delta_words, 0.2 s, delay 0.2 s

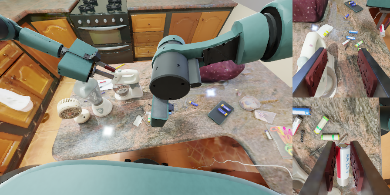R 44 383 170, -1 100 0, -12 0 -99, 13. L -139 278 301, 82 57 2, 4 -2 -100, 32. Base. Head 5 57. Camera 523, 0 84 55, 100 -1 0

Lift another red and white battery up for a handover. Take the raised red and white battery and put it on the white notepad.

R left 10 up 3 near 3 ccw 2 close 13 L right 52 down 36 near 81 cw 5 close 1 B500500500 E500500
